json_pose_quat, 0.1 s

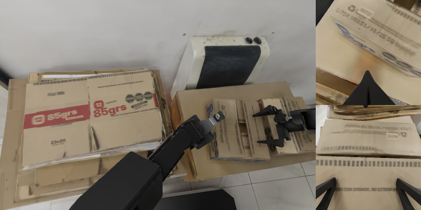R 444 -152 119, 11 66 -74, 99 -14 2, 99. L 466 60 97, 28 -59 -76, -91 -42 0, 0. Camera 315 322 733, 38 -15 -92, -12 -99 11
{"right": {"position": [0.444, -0.152, 0.119], "rotation": [0.227, -0.703, -0.615, -0.277], "gripper": 0.099}, "left": {"position": [0.466, 0.060, 0.097], "rotation": [0.185, 0.792, -0.504, 0.292], "gripper": 0.000}}

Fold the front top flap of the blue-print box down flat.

{"right": {"position": [0.438, -0.146, 0.111], "rotation": [0.233, -0.704, -0.614, -0.273], "gripper": 0.100}, "left": {"position": [0.466, 0.060, 0.098]}}
